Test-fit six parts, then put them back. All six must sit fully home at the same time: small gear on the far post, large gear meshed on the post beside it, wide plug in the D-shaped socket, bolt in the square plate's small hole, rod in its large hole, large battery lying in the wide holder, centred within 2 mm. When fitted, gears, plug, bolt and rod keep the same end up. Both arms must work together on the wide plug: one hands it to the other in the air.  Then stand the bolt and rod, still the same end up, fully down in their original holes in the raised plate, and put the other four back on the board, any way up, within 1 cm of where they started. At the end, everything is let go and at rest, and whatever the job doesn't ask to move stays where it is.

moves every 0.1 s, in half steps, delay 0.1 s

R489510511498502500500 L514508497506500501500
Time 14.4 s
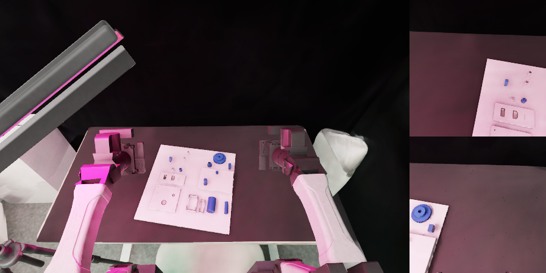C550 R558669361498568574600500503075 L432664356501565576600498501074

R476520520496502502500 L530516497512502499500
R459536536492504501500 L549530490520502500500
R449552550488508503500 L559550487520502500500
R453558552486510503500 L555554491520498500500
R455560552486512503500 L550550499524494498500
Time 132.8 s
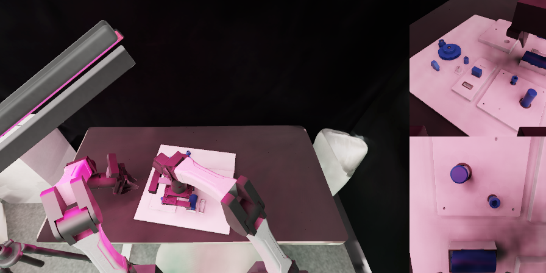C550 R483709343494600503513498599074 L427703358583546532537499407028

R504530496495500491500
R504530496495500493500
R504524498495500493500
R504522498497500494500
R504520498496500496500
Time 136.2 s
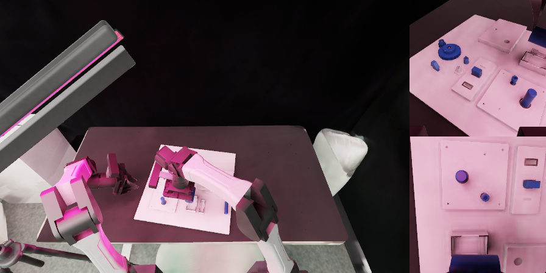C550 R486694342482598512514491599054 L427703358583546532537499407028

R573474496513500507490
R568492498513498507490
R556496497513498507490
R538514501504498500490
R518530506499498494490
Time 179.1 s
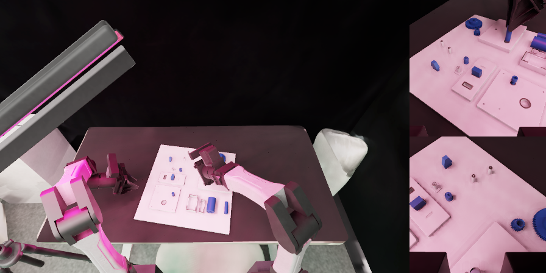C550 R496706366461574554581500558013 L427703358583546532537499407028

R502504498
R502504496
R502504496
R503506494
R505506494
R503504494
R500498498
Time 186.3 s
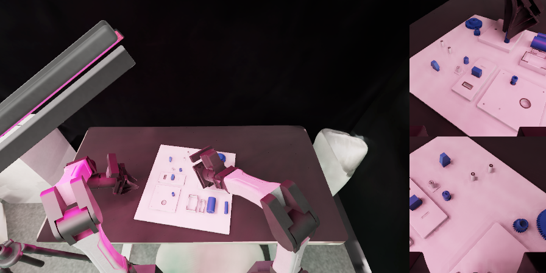C550 R496709366460572557581500558032 L427703358583546532537499407028

R459400486521492514500
R434420476515486511500
R420448471507480507500
R408460470506480505500
R408466474504480502500
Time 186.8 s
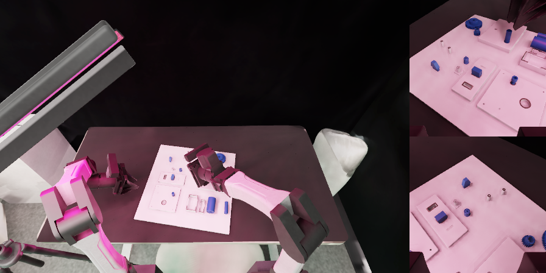C550 R486697363450564559576500565032 L427703358583546532537499407028

R406482471500480500500
R436496476498486498500
R438502472496486496506
R432502470496484496506
R418498469498480498500
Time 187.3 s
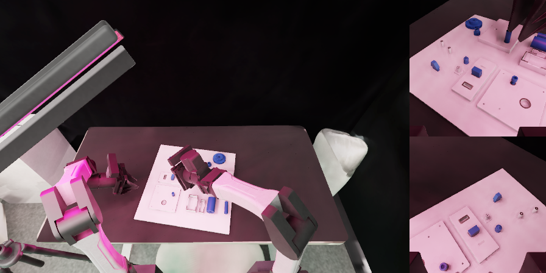C550 R472696359444563553569500572038 L427703358583546532537499407028

R423520467495482493500
R439540468491486487500
R462538478491492487500
R481544484491496487500
R491536487491498487500
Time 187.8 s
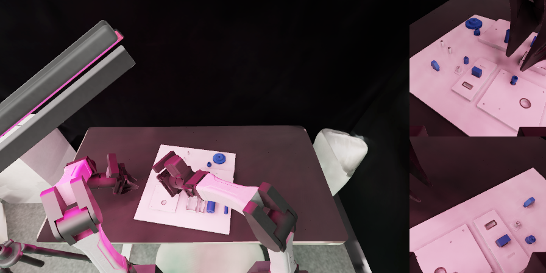C550 R462704354443568546563500578038 L427703358583546532537499407028

R491522493495498491500
R491522493495498491500
R491520491497498494500
R491512493496498496500
R491512493496498496500
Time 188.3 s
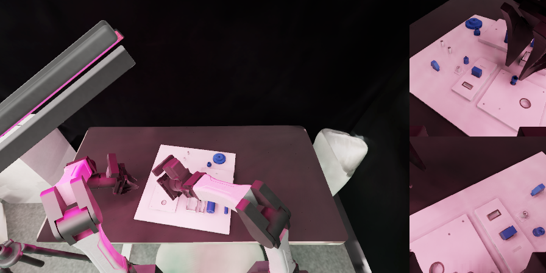C550 R462710354446572543563500578038 L427703358583546532537499407028

R491512493496498496500
R491514493497498494500
R491512493497498494500
R491512493
R490510495
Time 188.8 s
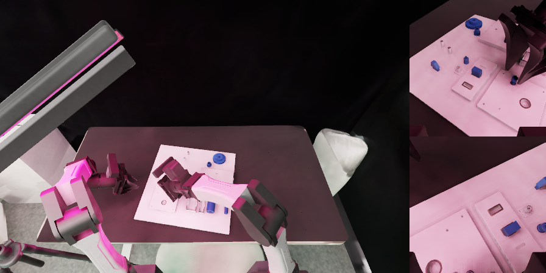C550 R463713353448574542563500578038 L427703358583546532537499407028

R488506495498498496500
R488504495
R488502495
R488496495
R488494495
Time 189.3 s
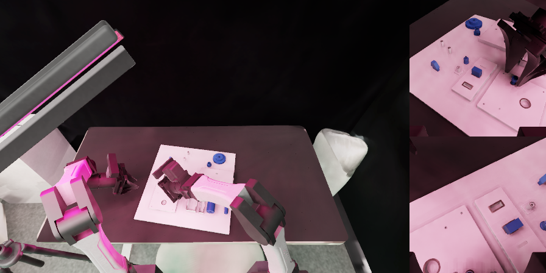C550 R463715353449575541563500578038 L427703358583546532537499407028

R488494495
R492498495
R498502496
R504504498
R504504500
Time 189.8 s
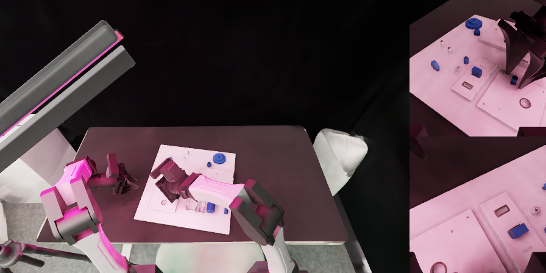C550 R461714352448575540562500579038 L427703358583546532537499407028

hold
hold
hold
R502500502500500500461
R502500502500500500461
R502500502500500500477
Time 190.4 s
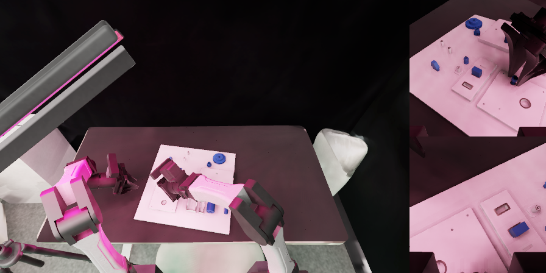C550 R461714352448576540561500579017 L427703358583546532537499407028

R502500504502502500490
R502500502502500500490
R502500502502500500490
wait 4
R500486502504500502490
R498472504505500507490
R497454506507500509490
R495438506509500511490
R493420505513500515490
R491402505514500519490
R491370507520500524490
R491350507522500528490
R516362518520506526490
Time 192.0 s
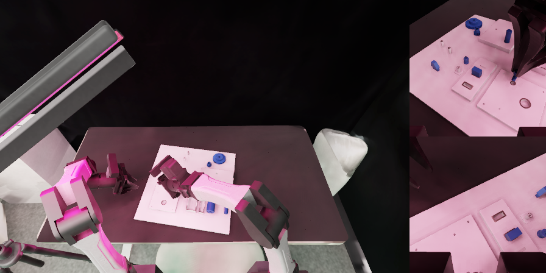C550 R460703353443569544561500579010 L427703358583546532537499407028

R544382528518514522490
R569422538511518513490
R588456548505524507490
R592476548502526504490
R593486542500524502490
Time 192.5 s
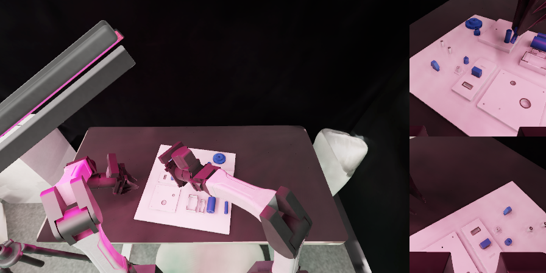C550 R469690359443562554568499573010 L427703358583546532537499407028

R587480538502522504490
R585472538502522504490
R585468538503522506490
R587470536502522504490
R587476532502522504490
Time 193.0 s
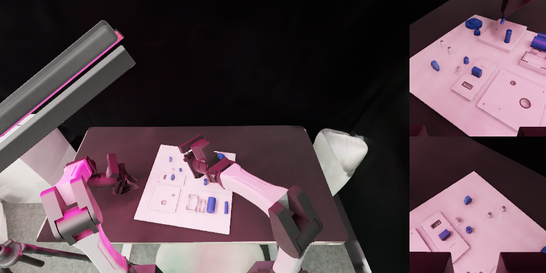C550 R488691370453563562579499561010 L427703358583546532537499407028

R587480532500522502490
R588484530500522502490
R584486528500522502490
R572510521494518499490
R561530514488514497490
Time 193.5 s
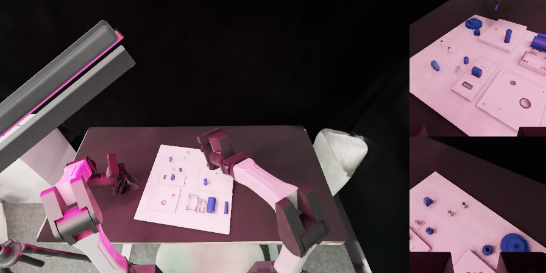C550 R504691379463564568588499548010 L427703358583546532537499407028

R540528504488508497490
R523548494484504495490
R511562489481500492490
R507566487479500492490
R507550487482500494490
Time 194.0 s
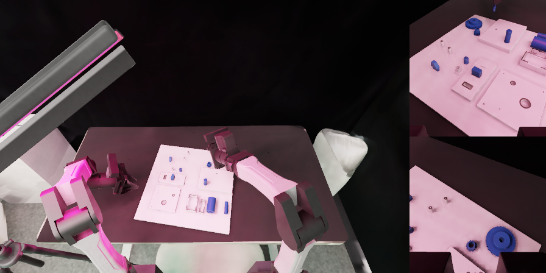C550 R508698381468568566589499545010 L427703358583546532537499407028

R507536489486500497490
R507526491490500497490
R505526492490500497491
R505528492490500497490
R505528492490500497491
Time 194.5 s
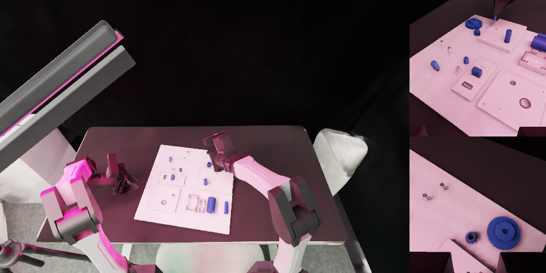C550 R509704380470572562589499545010 L427703358583546532537499407028

R505524492490500497490
R505524492490500499491
R505520492492500499491
R505514492492500499491
R505508492
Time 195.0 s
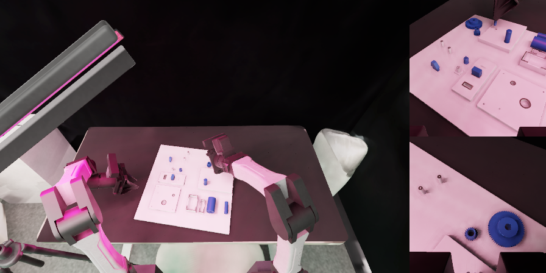C550 R509707379471574560589499545010 L427703358583546532537499407028

R505508492
R505508494
R505508494
R505506494
R502502496
hold
R498496502
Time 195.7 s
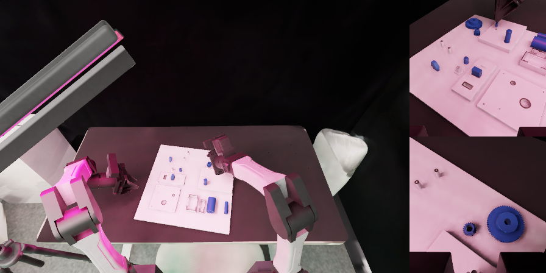C550 R510709378472576558590499544010 L427703358583546532537499407028

R496494502
R496494504
R496494504
R496494504
R498494504
hold
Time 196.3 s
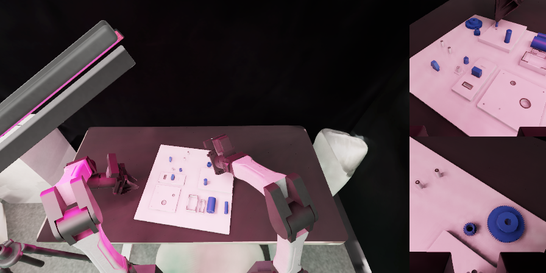C550 R510708379471576558589500545010 L427703358583546532537499407028

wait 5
R500502500
R500506500498500500491
R500508498
R500510498
R500512498
R500514496496500498491
R500514498
R500512498
R500506498
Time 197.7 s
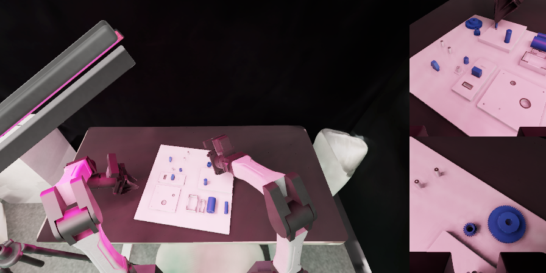C550 R510709379471577557589500545010 L427703358583546532537499407028

R500504498
hold
R500504498
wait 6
R500500500
R500498502
R500500502
R500502502
R500502500
R500504500
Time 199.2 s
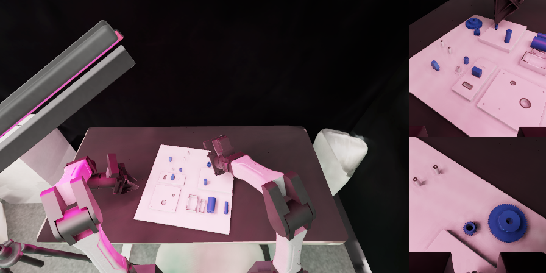C550 R510711378472578556589500545010 L427703358583546532537499407028

R500504500
R500506500
R500506500
R500508502
R498508502
R498508502
R498506504
R498508504
R498508504
R498510504
R497510506
R498510504
R498506502
hold
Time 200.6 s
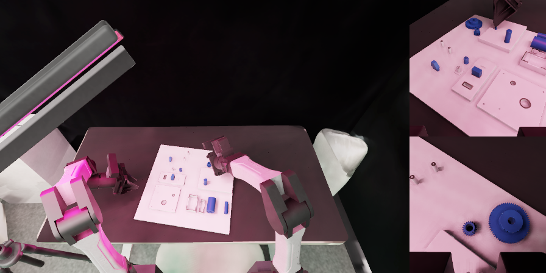C550 R510713379472578556589500545010 L427703358583546532537499407028

R498496502
R498496502
R498496502
R498496502
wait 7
R500500500
R500502500
R500504498504500502491
R500504498
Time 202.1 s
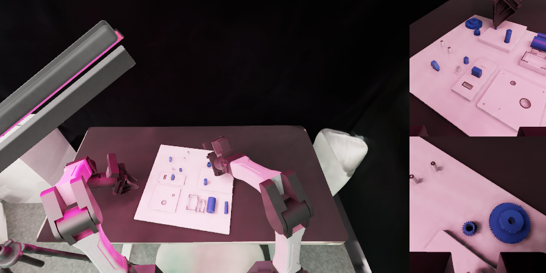C550 R510713379472578556589500545010 L427703358583546532537499407028

R498504498506500503491
R498502498506500503491
hold
hold
hold
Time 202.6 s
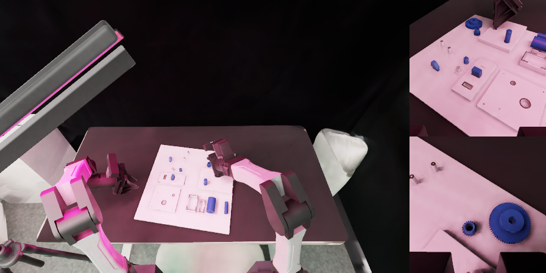C550 R510714379471576559589500545010 L427703358583546532537499407028

hold
R500502498500500500519
R502500498500500500519
R502500498500500500518
R502502496
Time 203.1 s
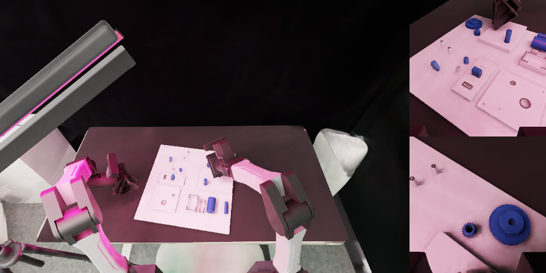C550 R509714380470574560589500545029 L427703358583546532537499407028

R503502494
R503502494
R503502494
R502484496500500500500
R502466498506500503500
R500432500514500505500
R498400502521500510500
R480392502525506512500
R464400501525512512500
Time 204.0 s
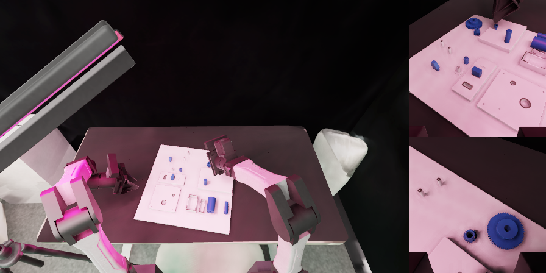C550 R509703381467567566590500544029 L427703358583546532537499407028

R438440494521522512504
R420466495519530512500
R434474502517532512500
R437480510519538512500
R436486516519542512500
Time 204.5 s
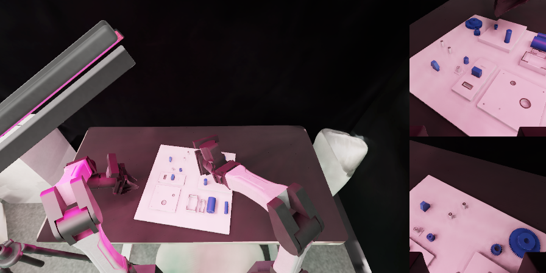C550 R494696376470559575593502536032 L427703358583546532537499407028

R442490521517540512500
R428486518519540514507
R424480517521542514507
R430476520521540514500
R428480514521542514500
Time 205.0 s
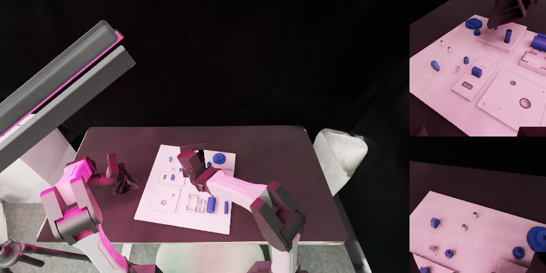C550 R482696375482552583598503519040 L427703358583546532537499407028

R431484512521544514500
R441490511517540512500
R442506503515542509507
R444518497515548507507
R454544498508540499500
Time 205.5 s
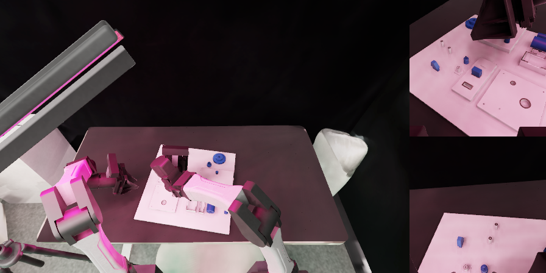C550 R464694376497540592599513498048 L427703358583546532537499407028

R470566493501528488500
R498560496497520484500
R512558499495514484500
R514548503495510486500
R510534505499508490500
